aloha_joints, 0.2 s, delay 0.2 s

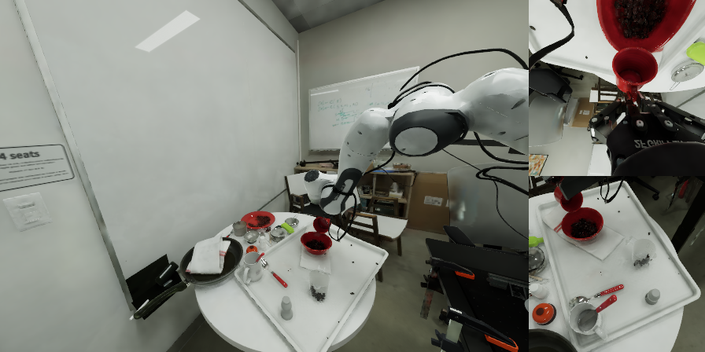R joints 8 56 -34 -99 -17 156 95, 614 -336 176, -2 -57 -82, 100 -1 -3, 13. Camera 391 557 658, 55 -79 -26, -83 -55 -7
[0.144, 0.985, -0.593, -1.723, -0.292, 2.718, 1.653, 0.16]

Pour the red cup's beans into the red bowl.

[-0.276, 0.847, -0.116, -1.610, 0.060, 2.484, 1.303, 0.00]
